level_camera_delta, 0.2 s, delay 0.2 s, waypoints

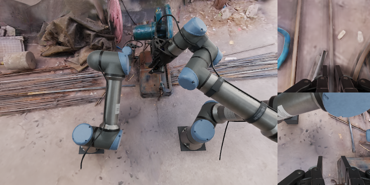R 68 670 479, -50 87 -1, -2 0 100, 32. L -55 1178 971, 10 86 49, 98 0 -19, 15. Camera 1200, 0 89 46, 100 -1 0

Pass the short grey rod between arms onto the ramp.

R500500500500500500501 L499503504500500500499
